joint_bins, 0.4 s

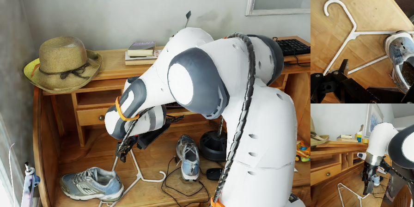R joints 16 10 1 -135 5 153 -27, 524 165 168, 12 9 -99, -62 79 0, 89. Camera -271 269 908, 82 -20 -54, -24 -97 0

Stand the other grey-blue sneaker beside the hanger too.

122 125 117 123 128 131 148 254
